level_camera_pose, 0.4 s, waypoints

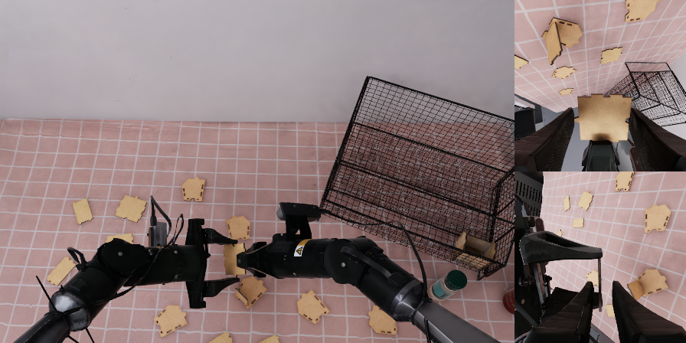R -10 761 235, -66 73 19, 75 62 23, 19. L -44 780 238, 74 63 23, -4 -30 95, 57. Camera 939, 0 88 47, 100 -1 0
R497690309434573519575562523019 L489695309574563523496470595057

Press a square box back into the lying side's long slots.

R495692310434573520575562523020 L489695309574563523496470595046
